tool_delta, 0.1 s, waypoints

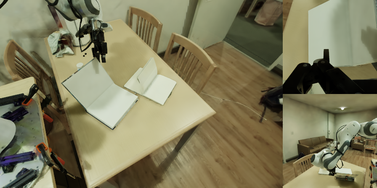R -226 544 644, 12 68 -72, -65 60 46, 64. Camera 722, 1 79 61, 100 -1 0

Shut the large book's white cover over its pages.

R527483507495495494495
